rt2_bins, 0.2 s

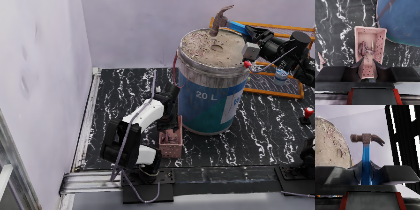R 229 -40 489, 65 73 21, -7 -22 97, 25. L 178 213 87, 54 -15 -83, -4 -99 15, 31. Camera -738 297 997, 76 -3 -65, -4 -100 0

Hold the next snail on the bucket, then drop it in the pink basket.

0 128 128 128 128 128 128 255 128 131 139 130 128 126 167
